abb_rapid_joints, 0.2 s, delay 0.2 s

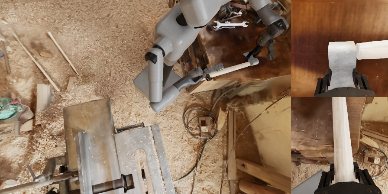R joints 47 37 -78 -123 74 45 -31, 331 77 46, 38 62 -69, 85 -53 0, 40. L joints 67 118 -47 -77 -71 50 -34, 487 416 54, 21 -12 -97, -52 -85 -1, 48. Camera 223 -562 1079, -15 17 -97, 75 66 0
T_ROB_R: MoveAbsJ [46.8,37.1,-78.2,-122.9,73.8,44.6,-31.3], vmax, fine, tool0;
T_ROB_R: g_MoveTo 39.9;
T_ROB_L: MoveAbsJ [67.0,118.4,-47.0,-76.6,-71.2,50.4,-34.3], vmax, fine, tool0;
T_ROB_L: g_MoveTo 48.1;

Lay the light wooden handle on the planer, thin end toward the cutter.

T_ROB_R: MoveAbsJ [46.5,38.8,-78.1,-124.6,73.2,43.7,-30.7], vmax, fine, tool0;
T_ROB_R: g_MoveTo 0.0;
T_ROB_L: MoveAbsJ [67.7,118.8,-47.1,-74.8,-70.4,49.7,-36.0], vmax, fine, tool0;
T_ROB_L: g_MoveTo 15.9;
